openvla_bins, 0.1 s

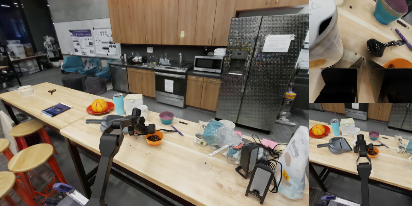R -55 213 1062, 40 45 80, 92 -18 -36, 8. Camera 660, -3 -91 -42

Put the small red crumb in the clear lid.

128 128 129 128 128 128 34
